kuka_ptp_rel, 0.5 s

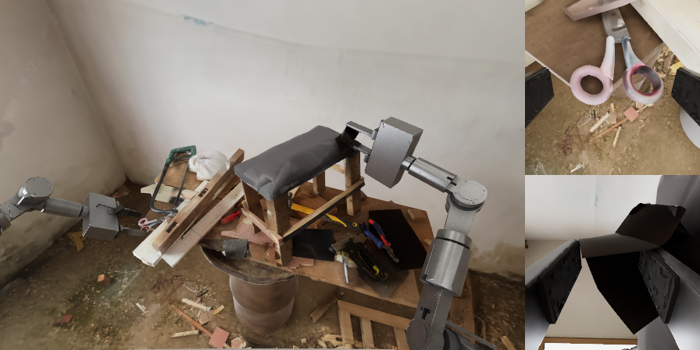R joints 132 -94 -62 -85 55 71 31, 694 -253 363, 80 60 1, 2 -2 -100, 42. L joints -121 -54 122 -68 -85 59 65, 642 445 16, 33 -62 -71, -88 -47 0, 89. Torso joints 387. Base. Head 0 40. Camera 57 2 732, 77 0 -64, 0 -100 0

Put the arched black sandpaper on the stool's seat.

R: GRIP(42.2)
L: PTP_REL {A1 -0.30, A2 -0.80, A3 0.05, A4 1.31, A5 0.13, A6 -0.24, A7 0.84}
L: GRIP(88.0)
